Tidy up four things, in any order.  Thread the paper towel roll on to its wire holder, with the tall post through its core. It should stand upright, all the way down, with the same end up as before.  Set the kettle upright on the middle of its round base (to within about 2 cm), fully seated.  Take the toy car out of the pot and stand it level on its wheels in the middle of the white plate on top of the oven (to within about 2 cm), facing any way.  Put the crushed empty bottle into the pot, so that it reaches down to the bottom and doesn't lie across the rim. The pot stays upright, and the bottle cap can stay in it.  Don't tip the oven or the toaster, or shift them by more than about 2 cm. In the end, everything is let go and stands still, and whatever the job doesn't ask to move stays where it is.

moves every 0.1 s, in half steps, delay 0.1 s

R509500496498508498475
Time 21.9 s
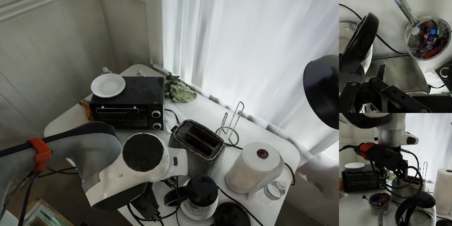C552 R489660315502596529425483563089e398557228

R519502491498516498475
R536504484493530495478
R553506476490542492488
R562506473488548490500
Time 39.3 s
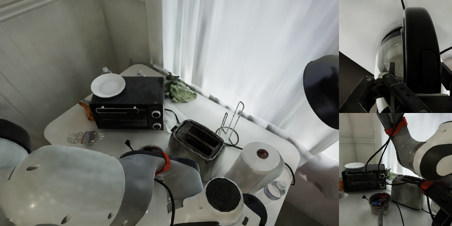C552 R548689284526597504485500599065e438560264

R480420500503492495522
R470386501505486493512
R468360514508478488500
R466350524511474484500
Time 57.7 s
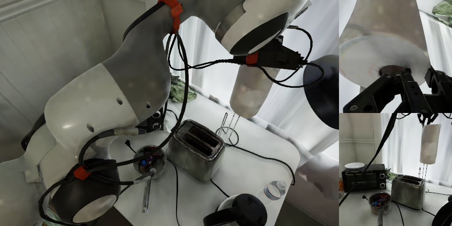C552 R563592389520580556403507525025e456580288

R513522504498496500490
R513520504e518522509
R513522504
R513522504
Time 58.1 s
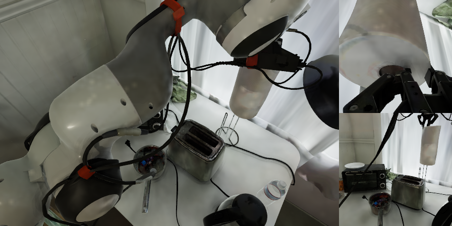C552 R563594389519581556403506525025e457581289

R511520504
R513520504500498500490
R513522504
R513520504
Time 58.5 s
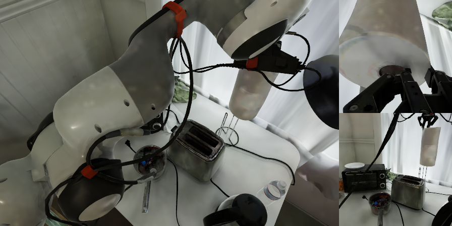C552 R564597389519581555403506524025e458582289

R513522506500498500490e516520507
R515524505e516522507
R513522506
R515522505500498500490
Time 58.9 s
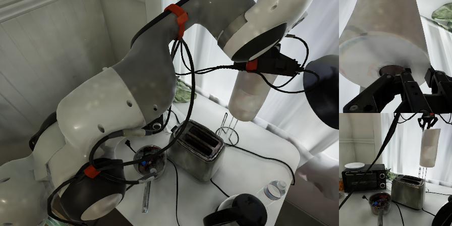C552 R564599390518582555403505524025e458583289

R515522505e516520507
R515520505
R515520505
R515522505500498500490
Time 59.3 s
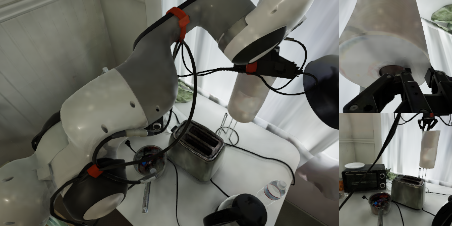C552 R564601390517582554403504524025e459584290

R515520505
R515516505
R513510504
R513506504
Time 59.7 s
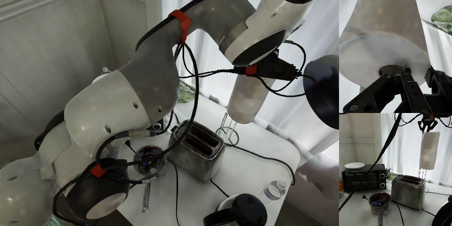C552 R565604390517583554403504524025e459585290

R513504502
R511504502
R511504502
R507504503
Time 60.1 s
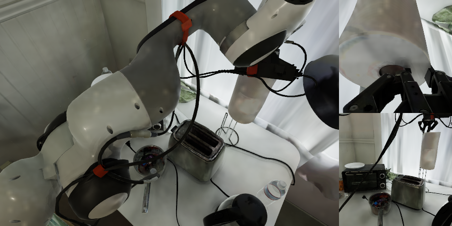C552 R566604390517583554403504524025e460585291

hold
hold
R496498499
R494498499
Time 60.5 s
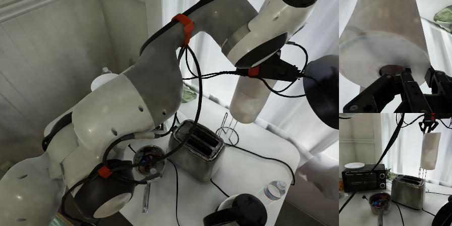C552 R567604391517582554403505524025e461587291

R496498499
R496500499
hold
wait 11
R502516502
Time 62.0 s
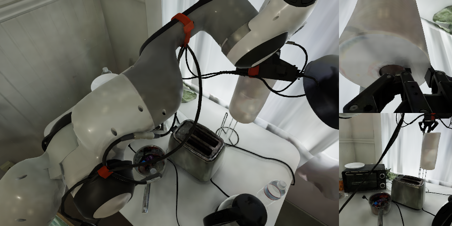C552 R567604391517582554403505523025e461587291

R507534505498500502490
R514562510499500504490
R521582513497500507490
R523574514
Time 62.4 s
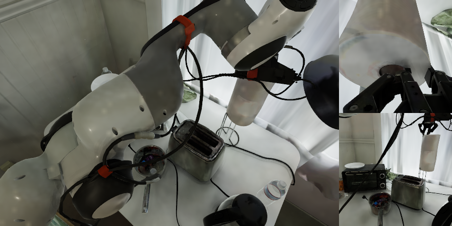C552 R566609390515584553403503523025e461587291

R527580517501502504490
R528584519500502502490
R526568520
R524576520502502500490
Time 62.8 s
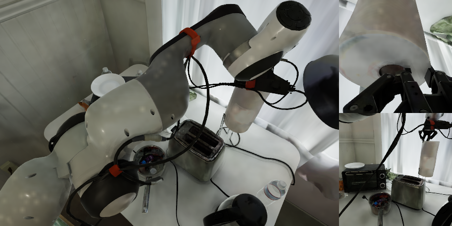C552 R568621391511586550403500523025e463590292

R522582519502500500490
R519568517
R517576517
R517582517504502499490
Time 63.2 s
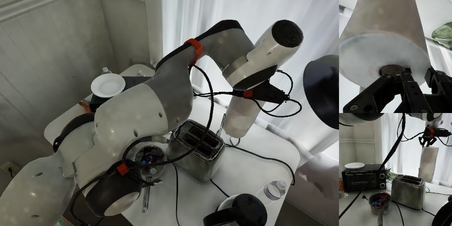C552 R569631391510587549403499523025e464592293

R515570516
R513576514
R512576512
R512568512
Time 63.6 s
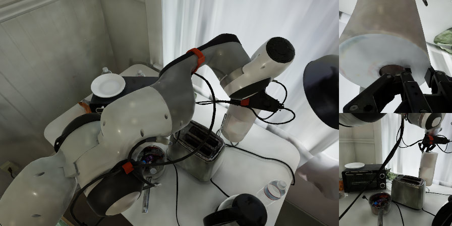C552 R570642392510587549403498523025e464592293

R510564512
R510554512
R510544512
R512538512
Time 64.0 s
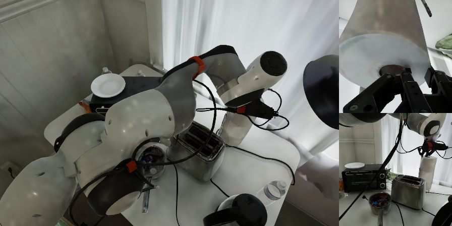C552 R570651392509587549403498523025e464592293

R512526512
R514522512
R514520512
R514522512
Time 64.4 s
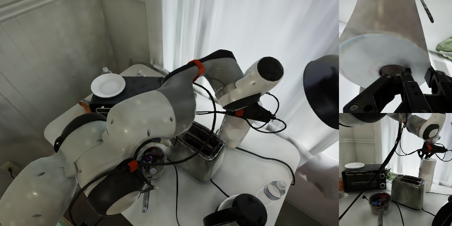C552 R569655392509587549403498523025e464593293

R515524514
R515526514
R515522514
R515516514
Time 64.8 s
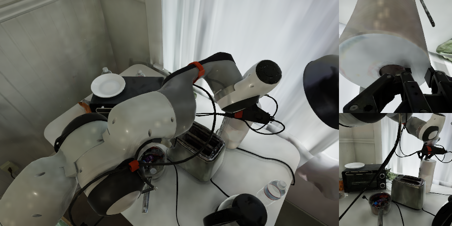C552 R569657392509587549403498523025e464593293

R517510513
R517506513
R517506513
R514506512
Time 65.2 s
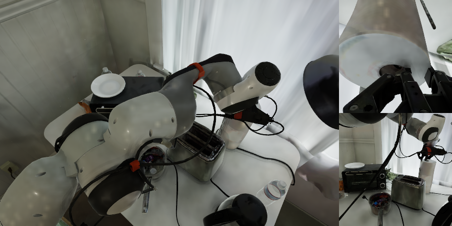C552 R569658392510587549403498523025e464593293

R512504510
R510502508
R507502507
R507502505
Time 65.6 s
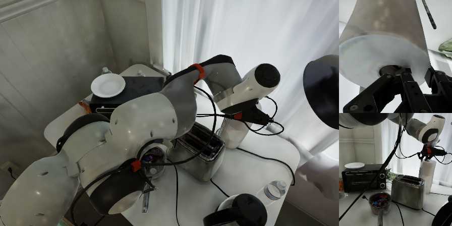C552 R570659393511586550403498524025e464594294

R505502503
hold
hold
hold
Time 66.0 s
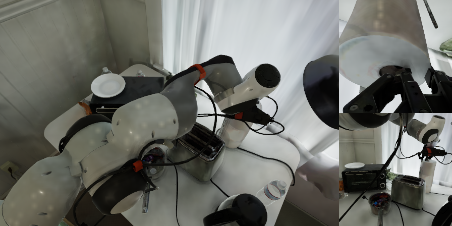C552 R571659394511585551403498524025e465595294

hold
hold
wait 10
R493500497498500502520
R488500500498500502520
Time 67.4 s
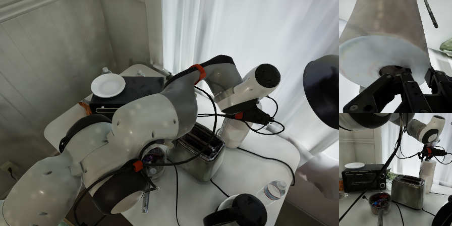C552 R571659394511585551403499523025e465595294

R488500500498500502520
R489500498498500502512
R491500495
R493500495
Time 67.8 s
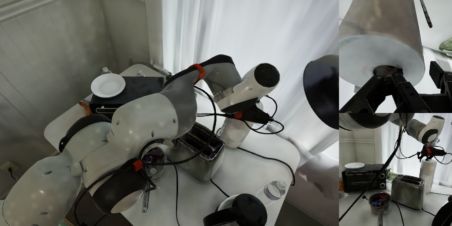C552 R571659394511585551403499523045e465595294

R493500495
R493500493
R493500493
R493500493
R493500495
R493500495
R495500495
R495498497
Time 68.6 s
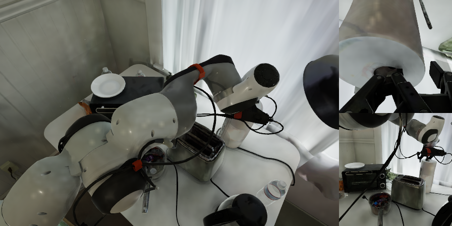C552 R570659394511586551403498523045e465595294

R498498498
hold
hold
hold
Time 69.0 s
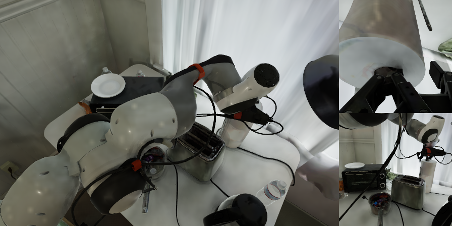C552 R570659394510586550403498523045e464594294

R497484496
R499470492
R495446485
R490428477
R467432465495506505500
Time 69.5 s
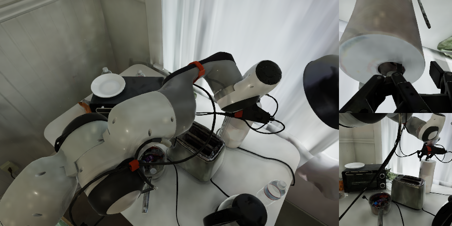C552 R570655393510586550403498524045e463592293

R445446453490512510500
R443468455490512510500
R429496454486516511500
R421518453482518511500
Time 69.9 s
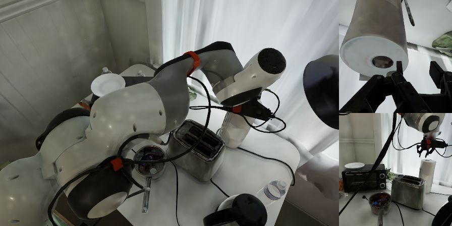C552 R564646387509587548404494529045e459584290

R412534451480520514500
R433528463485514509500
R433528463487514506500
R432528461485516507500
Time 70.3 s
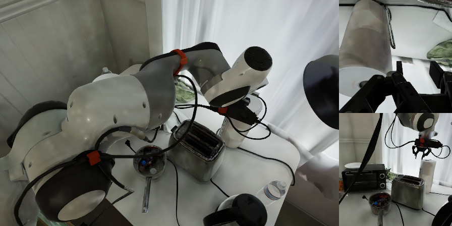C552 R553650381505592540408489537045e452576288

R425532456483518507500
R442522472489514504500
R438522472489514504500
R436524471489514504500
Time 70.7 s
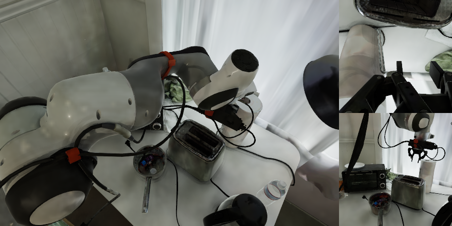C552 R543654375502595532412486546045e446571286

R429530466487516504500
R447522475490512502500
R443522476492510499500
R441524476492512499500
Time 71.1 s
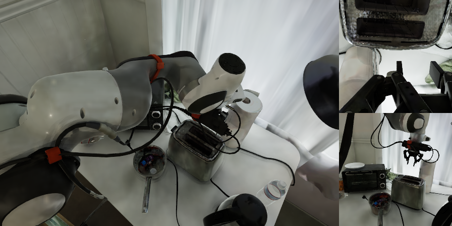C552 R533658370499597526417485553045e441567283

R430532472490512500500
R446524481492508499500
R444524481493508497500
R442524480493508497500
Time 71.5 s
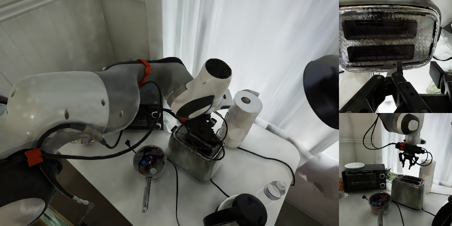C552 R523663365496598521421484559045e436563280

R433530475491510497500
R449522485495506497500
R447524485495506495500
R444526483495506495500
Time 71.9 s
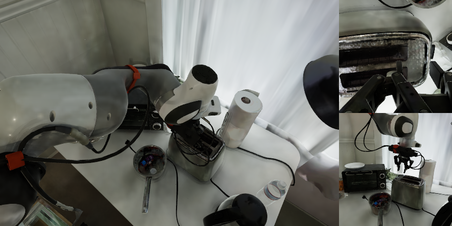C552 R513667361494598517424484563045e432561277

R433532479495506495500
R449522489497504494500
R447524489497504494500
R443524488497504494500
